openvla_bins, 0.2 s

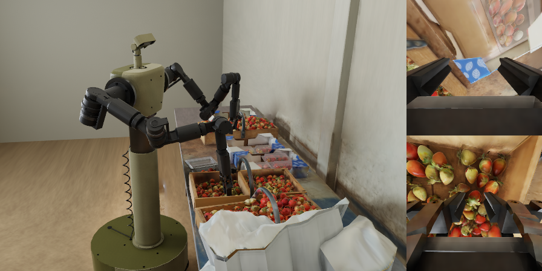R 112 262 1647, 14 94 31, 23 28 -93, 34. L 183 -22 2218, -4 94 35, -34 32 -89, 78. Camera 857, 0 -94 -34

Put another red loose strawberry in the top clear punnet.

128 128 128 128 128 128 112 128 128 128 128 128 128 255
